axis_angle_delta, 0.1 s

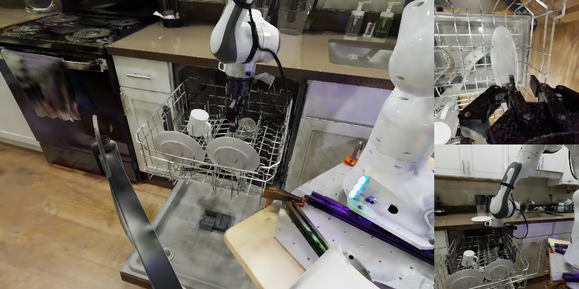R 426 101 -98, -14 17 -98, -61 76 22, 29. Camera -160 548 387, 67 -43 -61, -54 -84 0

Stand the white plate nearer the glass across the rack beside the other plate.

position: 0.3 0.0 -0.2; rotation: -0.29 0.83 -0.47 0.2; gripper: 2.9
